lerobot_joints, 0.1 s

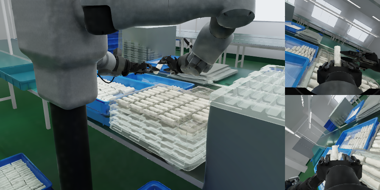R joints 36 30 -101 101 124 -3 -31, 502 -33 287, 33 91 -26, 53 -41 -74, 47. L joints 36 -56 38 -122 -59 -6 -62, 482 -17 266, 94 -25 -24, -12 -89 44, 25. Camera -456 -790 567, 69 64 -33, 68 -73 0
{"right_j1.pos": 36.1, "right_j2.pos": 29.7, "right_j3.pos": -101.1, "right_j4.pos": 101.4, "right_j5.pos": 124.3, "right_j6.pos": -3.2, "right_j7.pos": -31.0, "right_grip.pos": 53, "left_j1.pos": 36.5, "left_j2.pos": -56.3, "left_j3.pos": 37.9, "left_j4.pos": -122.1, "left_j5.pos": -59.2, "left_j6.pos": -5.8, "left_j7.pos": -62.4, "left_grip.pos": 28}

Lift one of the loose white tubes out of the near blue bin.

{"right_j1.pos": 35.1, "right_j2.pos": 31.9, "right_j3.pos": -100.5, "right_j4.pos": 101.1, "right_j5.pos": 125.2, "right_j6.pos": -2.5, "right_j7.pos": -30.2, "right_grip.pos": 35, "left_j1.pos": 36.5, "left_j2.pos": -56.3, "left_j3.pos": 37.9, "left_j4.pos": -122.1, "left_j5.pos": -59.2, "left_j6.pos": -5.8, "left_j7.pos": -62.4, "left_grip.pos": 8}
